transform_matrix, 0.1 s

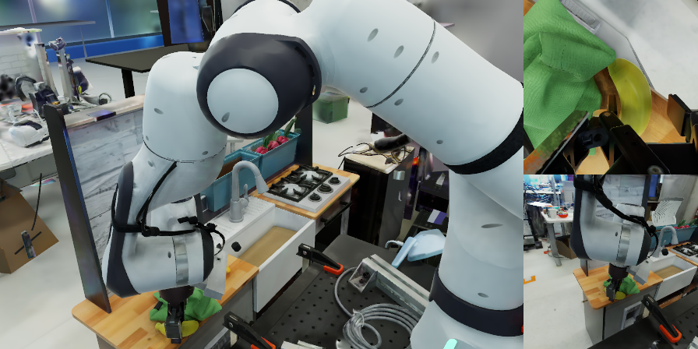R 520 131 22, 6 2 -100, -64 77 -2, 49. Camera -29 538 724, 55 -71 -44, -79 -61 0
matrix: -0.769 -0.637 0.061 0.520 -0.637 0.771 0.024 0.131 -0.062 -0.020 -0.998 0.022; gripper: 0.049

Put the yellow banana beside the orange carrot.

matrix: -0.764 -0.640 0.084 0.523 -0.640 0.768 0.032 0.132 -0.085 -0.029 -0.996 0.020; gripper: 0.048
